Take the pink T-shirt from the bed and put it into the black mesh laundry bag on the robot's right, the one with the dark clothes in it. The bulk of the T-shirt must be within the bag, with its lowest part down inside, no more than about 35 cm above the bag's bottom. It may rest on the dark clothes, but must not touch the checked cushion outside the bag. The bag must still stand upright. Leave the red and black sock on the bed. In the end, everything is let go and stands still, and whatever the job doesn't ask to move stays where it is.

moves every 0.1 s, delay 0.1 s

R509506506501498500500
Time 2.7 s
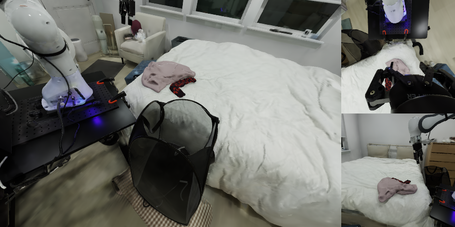C548 R443547457488595472439515578087e381449384

R518512511502495500500
R528519518504492500500
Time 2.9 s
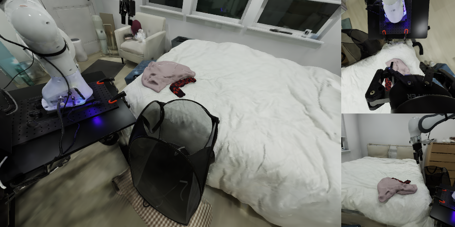C548 R444548457488596473439515578087e381449384

R536523521504491500500
R542524523504490500500
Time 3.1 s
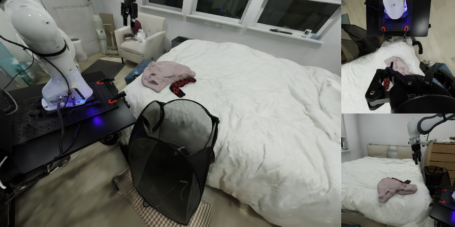C548 R447551460490596475436513576087e383449386

R535518519503492500500
R536517520503491500500
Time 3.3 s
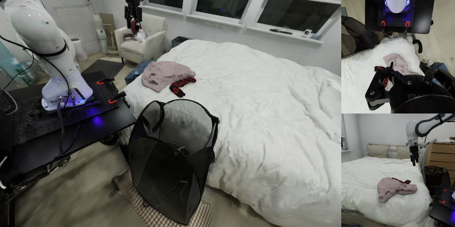C548 R451555463491597477433511574087e387450389

R538517522503490499500
R541519524504489499500
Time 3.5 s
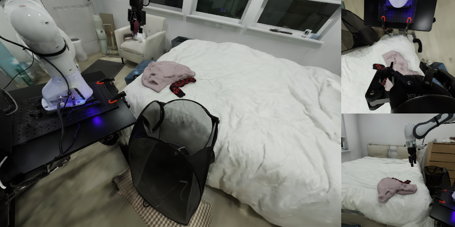C548 R456558465491597478431510571087e391450392

R534515519503491500500
R536517520503491500500
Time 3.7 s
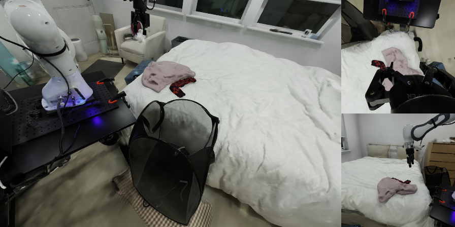C548 R460561468493598480427509568087e394451395

R538518521503491499500
R542520524504490499500
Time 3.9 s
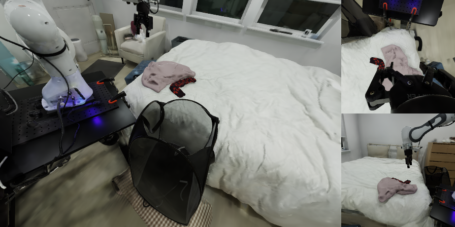C548 R464564471493598482425507566087e398452397

R535516520503491499500
R536518520503491500500
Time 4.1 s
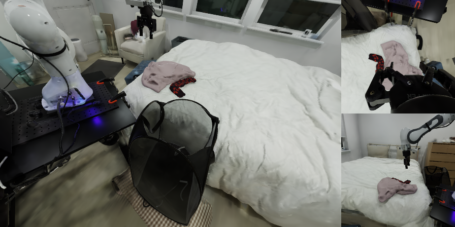C548 R469567474495599484422506563087e402453400

R538520521503490499500
R542522524504489499500
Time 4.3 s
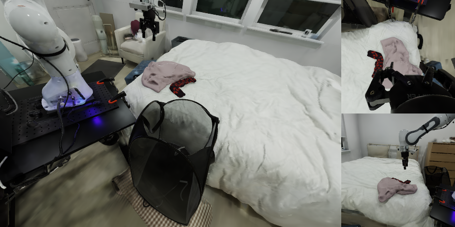C548 R473570476495599485420505560087e405455402

R535518520503491499500
R536520520503491499500
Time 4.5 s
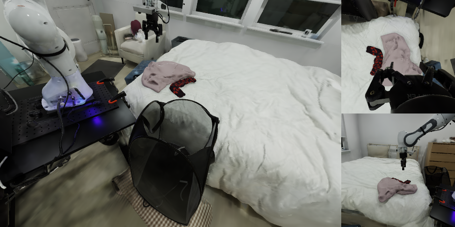C548 R477573479496599487417504556087e409457405

R537522521503491499500
R540524523504490499500
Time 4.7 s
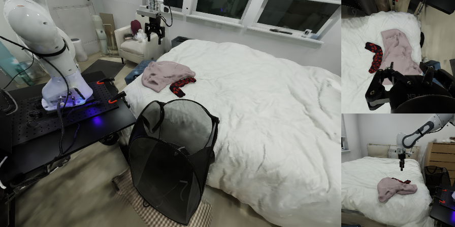C548 R481576482497599489415503553087e413459407

R534520519503491499500
R535523519503491499500
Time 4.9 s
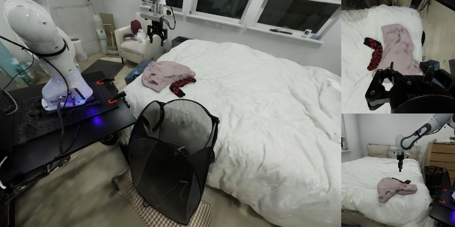C548 R486580485497600491413502550087e416461410

R536525520504490498500
R537527521504490498500
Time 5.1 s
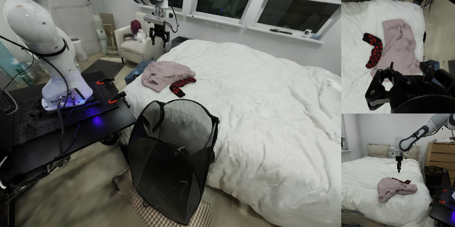C548 R489583487497600493411501546087e420464412

R533523518503491499500
R529523516503492499500
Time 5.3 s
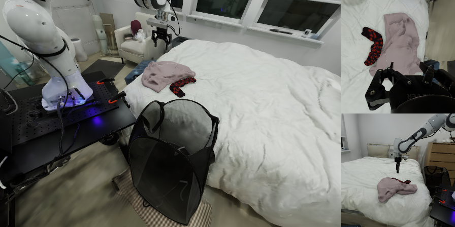C548 R493587489498600495410501543087e423467414

R526520514503493499500
R523518513502493498500
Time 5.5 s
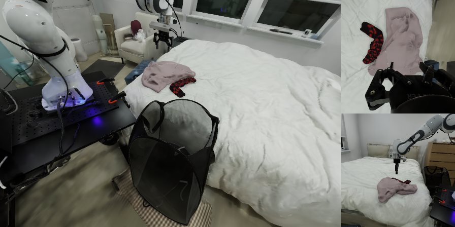C548 R496591491498600496408500540087e426470415

R520515511502494498500
R518512510502494498500
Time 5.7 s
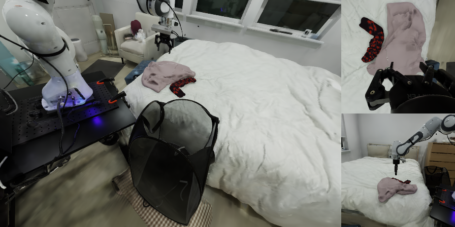C548 R499594492498600497407500537087e428472417

R516509508502495499500
R515507507501496499500
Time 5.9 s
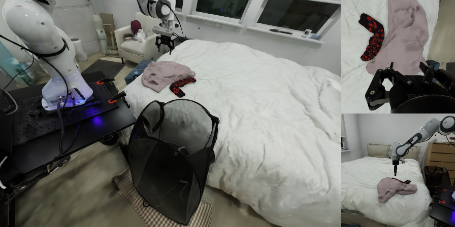C548 R500596493499600498407500536087e430474418

R514506507501496499500
R513506507501496499500
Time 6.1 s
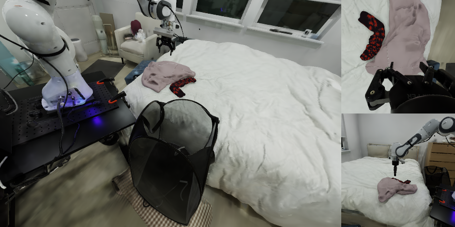C548 R501597494499600498406499535087e431475418

R513507507502496499500
R511505506501496499500
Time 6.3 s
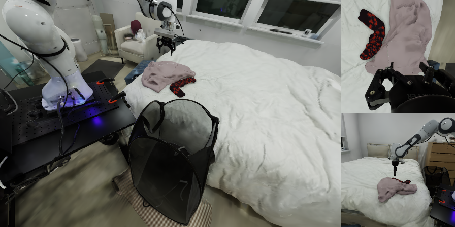C548 R502598495499600499406499534087e431476419

R510503505501497499500
R508501504
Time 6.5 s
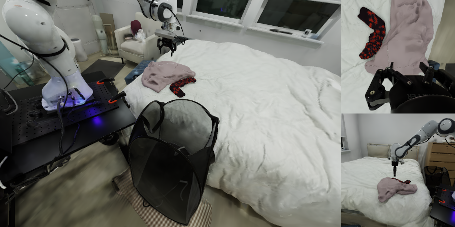C548 R503599495499600499405499533087e432477419

R507499504
R507498503
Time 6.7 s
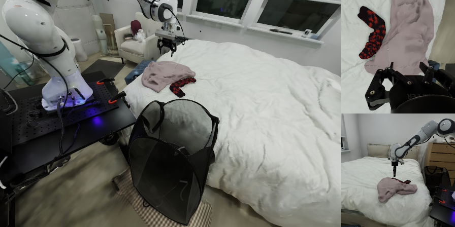C548 R503600495499600499405499532087e432477419

R507498503
R506499503
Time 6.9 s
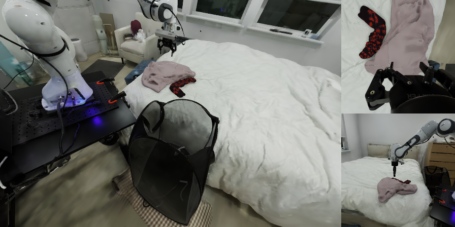C548 R504600495499600499405499532087e432477419

R503500502
R501501501
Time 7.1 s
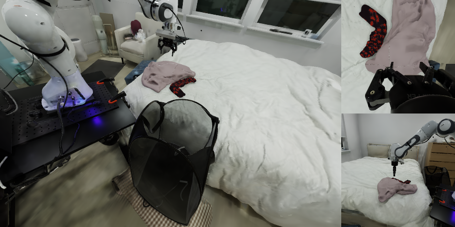C548 R504599496500600500405500531087e433477419

hold
hold
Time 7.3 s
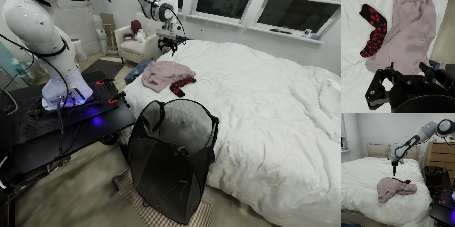C548 R505599496500600500405500531087e433478419

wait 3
R500511499
R499522498
R498536496
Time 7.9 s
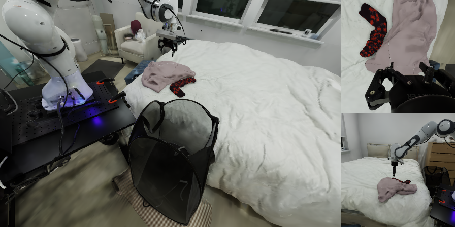C548 R505600496500600500405500531087e434478419

R498547495500499500500
R497549494
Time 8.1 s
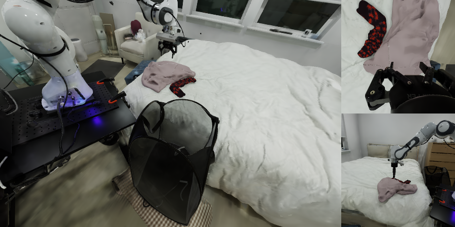C548 R505605496500600500405500530087e435480420

R498539493
R498532494
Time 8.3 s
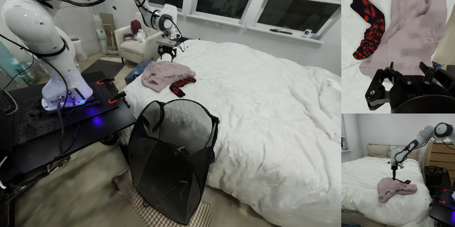C548 R504613496499600501404499530087e437484421

R500524495
R501520495
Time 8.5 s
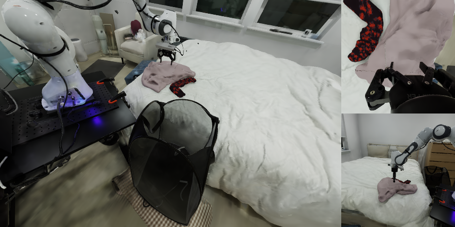C548 R504618496499600501404499529087e439486422

R502518496
R502516496
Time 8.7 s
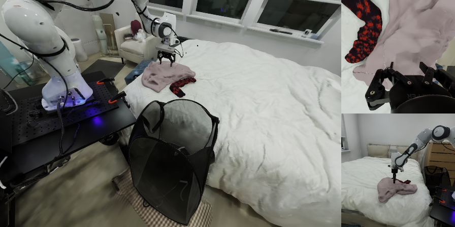C548 R503621495499600501404498529087e439488423

R503513496
R503511497
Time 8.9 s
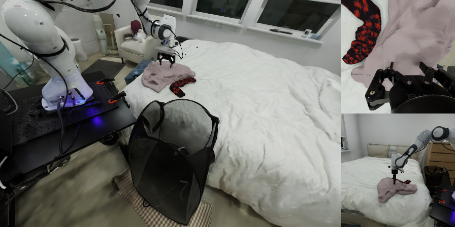C548 R503623495499600501404498529087e440489423

R504510497
R504510498
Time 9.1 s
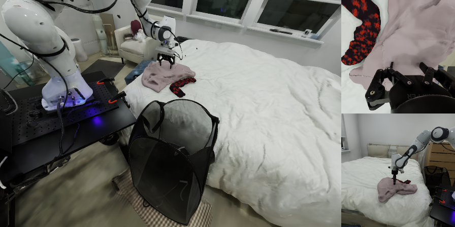C548 R503625495499600501404498529087e441490423

R504511498
R503508498
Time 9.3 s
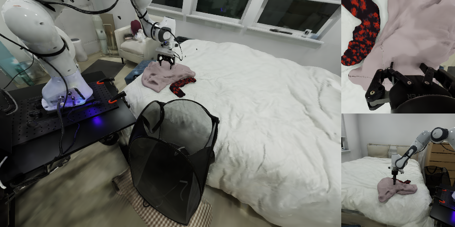C548 R503626495499600501404498529087e441490424

R503506498499500498460
R503503498499500498460
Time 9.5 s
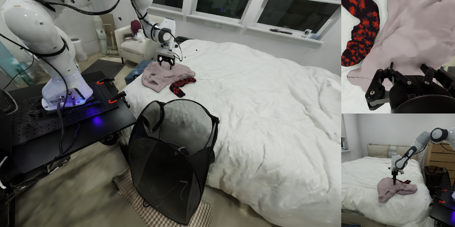C548 R503628495498600501404498529086e441491424

R503501497498501498460
R503500497498501499460
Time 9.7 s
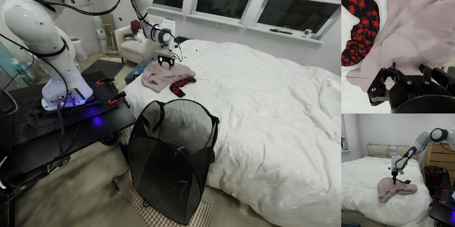C548 R504628495499600502404499529070e441492424

R500502496498501499460
R496503497498501500460
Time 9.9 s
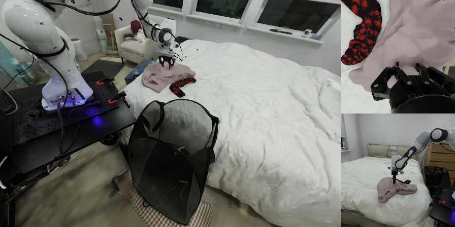C548 R505627495500600502404500529050e441492424

R493504497498501501460
R495505495498501501464
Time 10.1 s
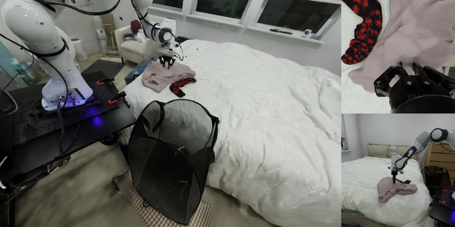C548 R505627496500600501404500528031e441491424

R499505493499502500474
R500506493499502500475
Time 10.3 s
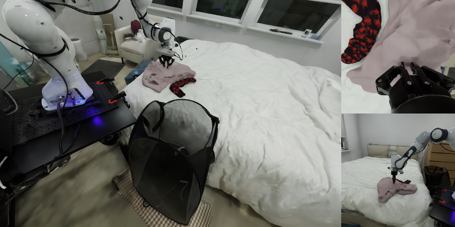C548 R504627496500600501404500528025e441491425

R500506493499502500475
R500506493499502500475
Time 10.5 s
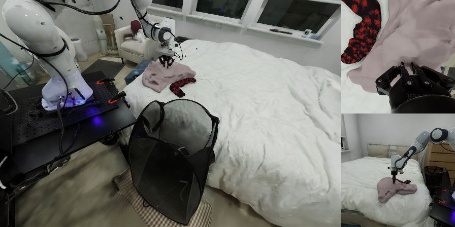C548 R504627496500600501404500528025e441491425

R499506493
R499506493
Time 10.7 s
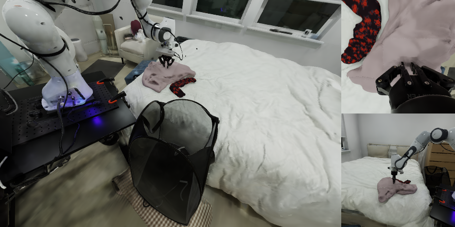C548 R504627496500600501404500528025e441491425

R499506493
R500506493
R499506493
R499506493
R499506493
R499506493
R499506493
R499506493
R499506493
R499506493
R498494495
R496483497
R492461502
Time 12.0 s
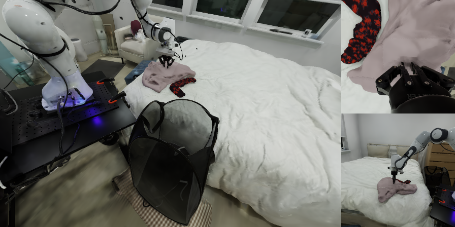C548 R504627496500600501404500528025e441491425

R488440505
R484422508
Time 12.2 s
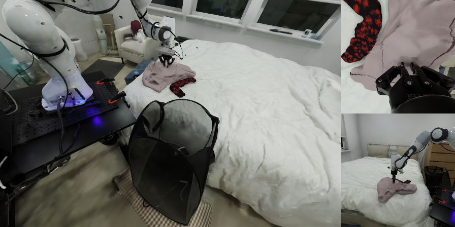C548 R504624497501600501404501528025e440490424

R480412508
R479410505499502502490
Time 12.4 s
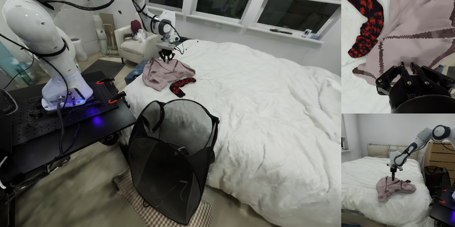C548 R504614500502600501404502527025e437485423

R479412502499503503490
R481415498499503503490
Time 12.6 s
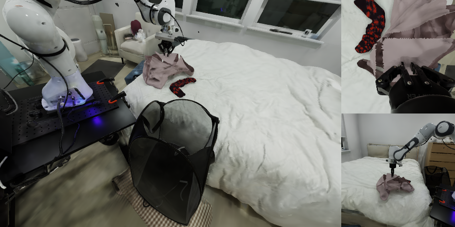C548 R503601502502600501404502527025e433480422

R484417495499503503490
R487418494500502502490
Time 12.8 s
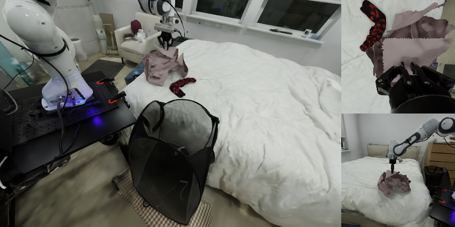C548 R501590502502600500404502527025e430475419

R490417494500502502490
R492419486501508502490
